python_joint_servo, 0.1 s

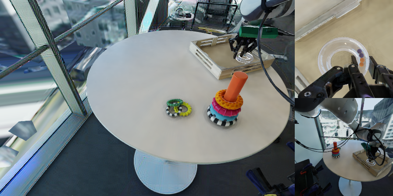R joints -14 56 -5 -71 3 126 23, 712 -232 37, -3 -1 -100, 64 77 -3, 23. Camera 281 510 499, 61 -32 -72, -47 -88 -1
arm.servo_j([-0.251, 0.979, -0.081, -1.234, 0.049, 2.196, 0.394])
arm.gripper.move(0.023)

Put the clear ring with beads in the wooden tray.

arm.servo_j([-0.269, 0.996, -0.065, -1.234, 0.065, 2.251, 0.368])
arm.gripper.move(0.000)
